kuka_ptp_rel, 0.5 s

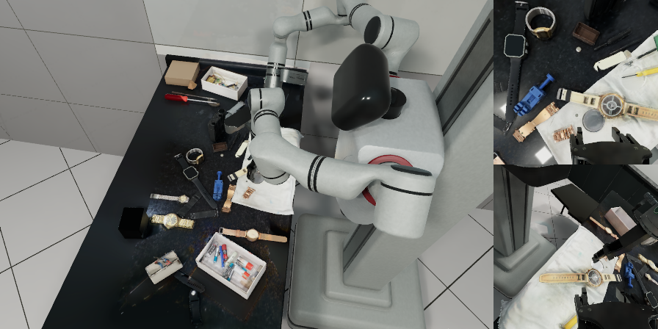R joints 20 64 -118 -85 -63 -67 53, 275 -189 102, 1 67 -74, 77 47 43, 56. L joints -91 -117 132 56 108 84 -216, 277 -55 46, 0 0 -100, -65 -76 0, 56. Camera 211 563 966, 10 -57 -82, -98 -17 0

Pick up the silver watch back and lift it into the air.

R: PTP_REL {A1 0.00, A2 0.00, A3 0.00, A4 -0.12, A5 -0.10, A6 0.05, A7 0.11}
R: GRIP(57.1)
L: PTP_REL {A1 -0.58, A2 -0.13, A3 0.81, A4 -1.45, A5 -1.04, A6 -0.96, A7 8.18}
L: GRIP(55.7)
